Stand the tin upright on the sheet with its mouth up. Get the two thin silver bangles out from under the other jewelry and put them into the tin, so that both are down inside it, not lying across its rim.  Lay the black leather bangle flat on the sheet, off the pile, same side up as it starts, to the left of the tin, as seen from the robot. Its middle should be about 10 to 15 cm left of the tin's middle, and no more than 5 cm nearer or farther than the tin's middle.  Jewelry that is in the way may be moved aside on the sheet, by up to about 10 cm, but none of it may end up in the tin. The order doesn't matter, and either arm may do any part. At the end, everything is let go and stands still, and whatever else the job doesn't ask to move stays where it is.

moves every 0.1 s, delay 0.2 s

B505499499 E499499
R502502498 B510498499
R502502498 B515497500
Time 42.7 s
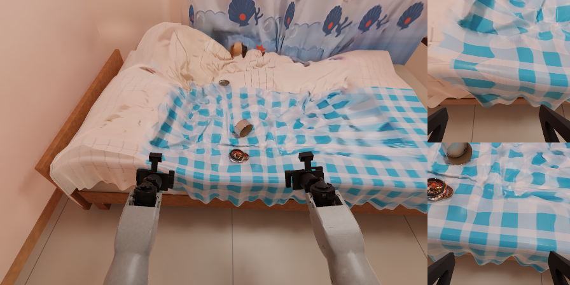C551 R584683362504560580599487505090e581653211 L444685361493562578599513498089e451653210 E500551

R501501499 B518496500
B519495500
B519494500
B519494500
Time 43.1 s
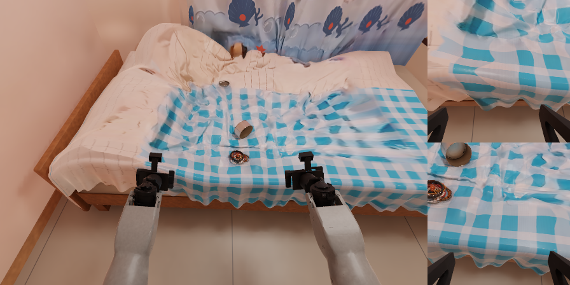C551 R585681364504560580599487505090e581651212 L445683363494562578599513497089e451651212 E500551

B520494500
B520494500
B520494500
B520494500
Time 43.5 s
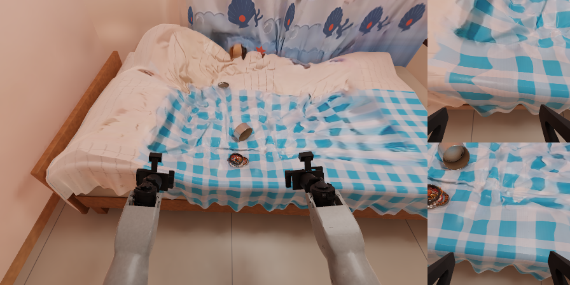C550 R585681365504560580599487505090e582651213 L445682364493562578599513498089e452651213 E500551

B520494500
B519495500
B519495500
B519495500
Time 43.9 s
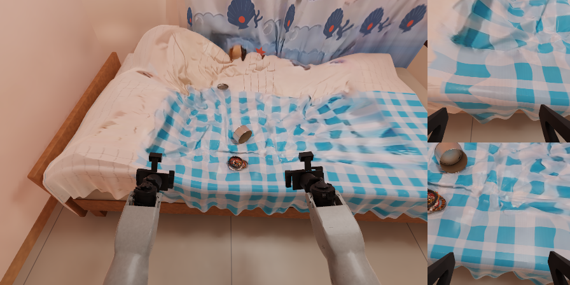C550 R584682368503560580599487506090e581652216 L444683366493562578599513498089e452652215 E500551

B519494500
B520494500
B520494500
B520494500
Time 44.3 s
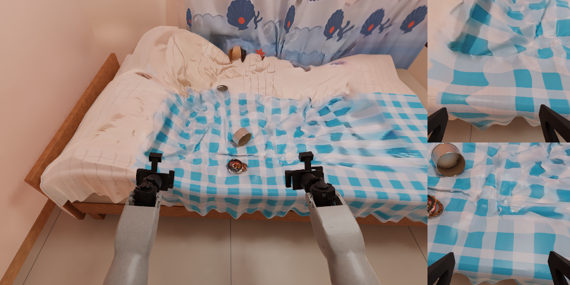C551 R587681361504560580599487505090e583651209 L447683360493562578599513498089e454651209 E500551

B520494500
B520494500
B520494500
B519494500
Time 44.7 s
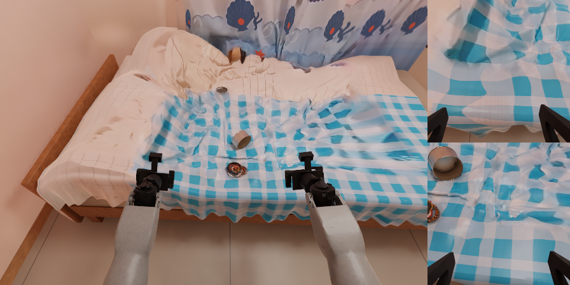C551 R584684366504560580599487505090e581654214 L444685365493562578599513498089e451654214 E500551

B519494500
B519495500
B519495500
B520495500
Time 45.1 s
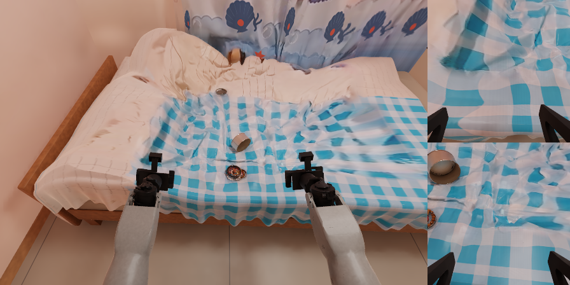C550 R582681363504560580599487505090e578651211 L443682363494562578599513497089e449651212 E500551

B520494500
B520494500
B520494500
B520494500
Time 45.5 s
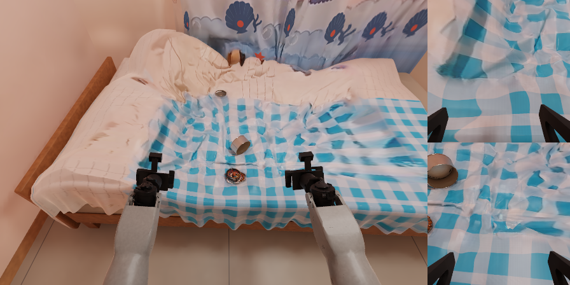C551 R584680361505560580599487504090e579650209 L445682362494562578599513497089e449651211 E500551

B520494500
B519494500
B519494500
B519494500
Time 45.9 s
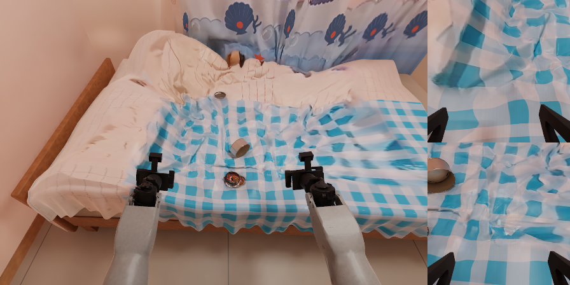C551 R586683363504560580599487505090e583653211 L447684362493562578599513498089e454653211 E500551

B519495500
B520495500
B520495500
B520494500
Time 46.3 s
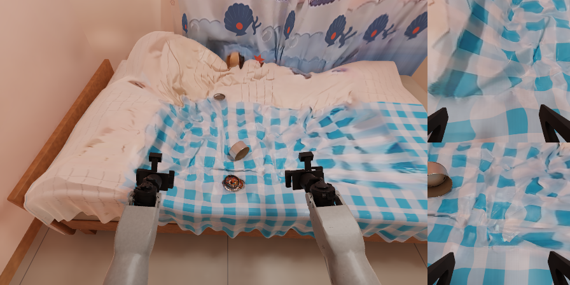C550 R584682370504560580599487505090e580652218 L444683370494562578599513498089e451652219 E500551

B520494500
B520494500
B519494500
B519494500
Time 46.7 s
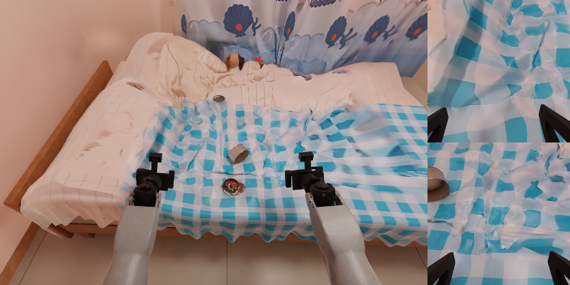C551 R585683364504560580599487505090e581653212 L446684364494562578599513497089e452653213 E500551

B519494500
B520494500
B520494500
B520494500
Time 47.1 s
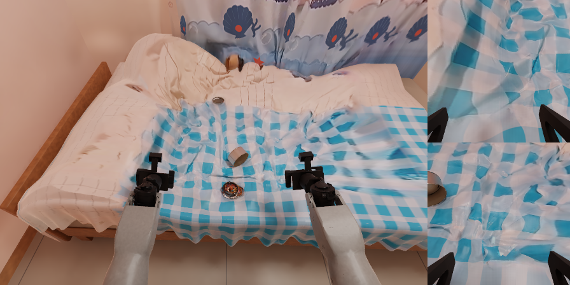C551 R586685360504560580599487505090e583655208 L447686359493562578599513498089e453655208 E500551

B520495500
B520495500
B519495500
B519494500
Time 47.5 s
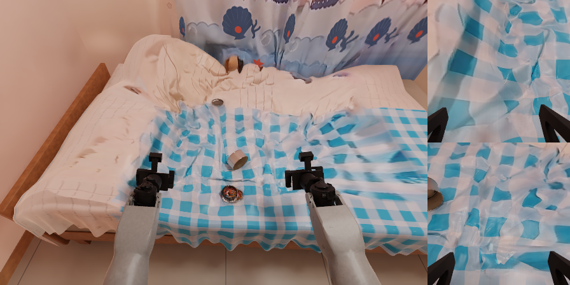C551 R588683364504560580599487505090e584653212 L448685363493562578599513498089e455654212 E500551

B519494500
B519494500
B520494500
B520494500
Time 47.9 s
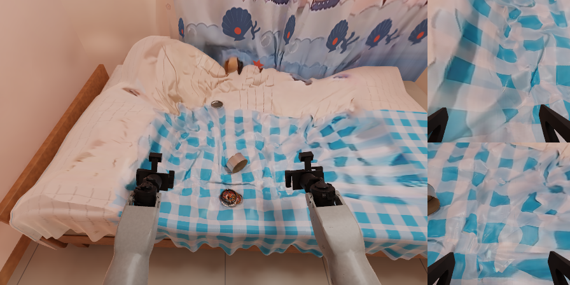C551 R584681363505560580599487504090e579651211 L444683364494562578599513497089e449651213 E500551

B520494500
B520494500
B519494500
B519495500
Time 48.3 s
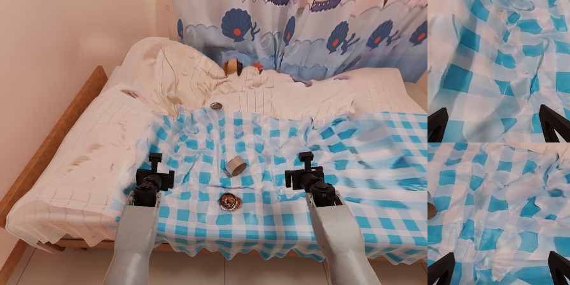C551 R582684367504560580599487504090e578654215 L443685367494562578599513497089e448654216 E500551

B519495500
B520495500
B520494500
B520494500
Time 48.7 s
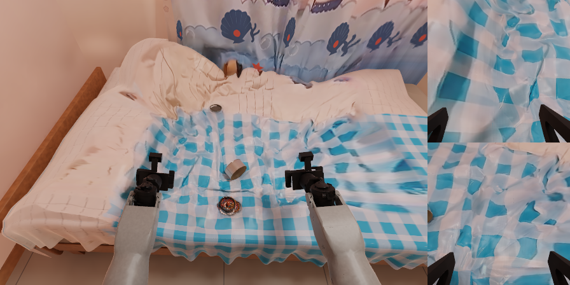C551 R589682364503560580599487506090e587652212 L450684362493562578599513499089e458653211 E500551

B520494500
B519494500
B519494500
B519494500
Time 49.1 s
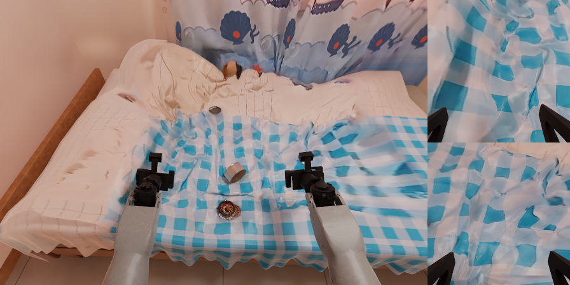C551 R583683364504560580599487504090e579653212 L443684364494562578599513497089e449653213 E500551

B520494500
B520494500
B520495500
B520495500
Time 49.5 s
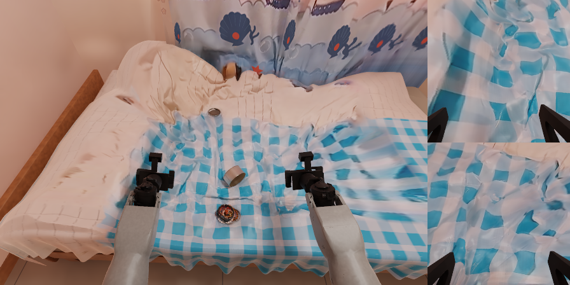C550 R584681363503560580599487506090e581651211 L444682362493562578599513498089e452651211 E500551

B520495500
B519494500
B519494500
B519494500
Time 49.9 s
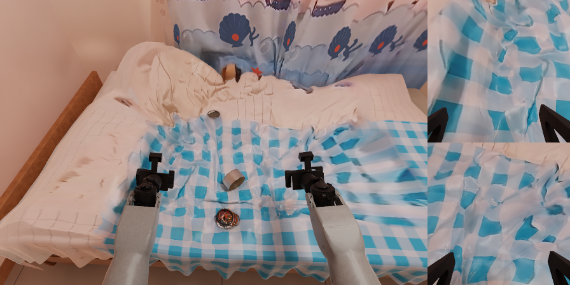C550 R585679365505560580599487504090e580649213 L446681366494562578599513497089e451649214 E500551

B520494500
B520494500
B520494500
B520494500
